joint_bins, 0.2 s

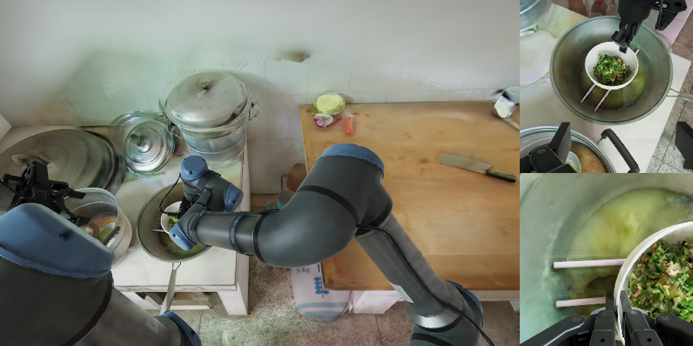R joints -38 -136 -83 -44 94 -119, 555 206 101, 3 15 -99, 17 97 15, 6. L joints -38 -94 -106 -90 57 123, 478 467 346, 25 -56 -79, -91 -41 0, 88. Camera 0 7 1011, 63 -4 -77, -10 -99 -3

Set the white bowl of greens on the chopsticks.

128 128 128 127 128 128 0 128 128 128 128 128 128 254
